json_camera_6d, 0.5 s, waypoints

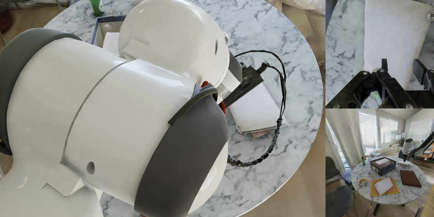R 199 -41 917, 53 30 79, -76 59 28, 45. Camera 869, -9 -55 -83
{"arm": {"position": [0.199, -0.041, 0.917], "rotation": [0.379, 0.750, -0.543, -0.757, 0.588, 0.283], "gripper": 0.045}}

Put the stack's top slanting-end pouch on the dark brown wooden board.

{"arm": {"position": [0.179, -0.039, 0.914], "rotation": [0.382, 0.751, -0.540, -0.700, 0.616, 0.362], "gripper": 0.045}}
